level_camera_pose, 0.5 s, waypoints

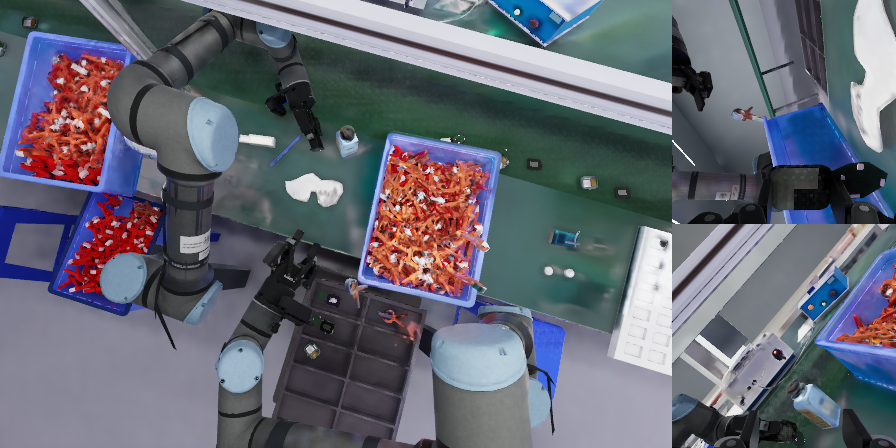R -64 756 79, 48 12 87, 55 73 -40, 60. L -54 882 357, 33 15 -93, 27 93 25, 43. Camera 1008, 0 99 15, 100 0 0
R484689270548512587555573460060 L487720339533515407527593525043

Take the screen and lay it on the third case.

R484689270548511587555573460060 L488703295517481403455586475004
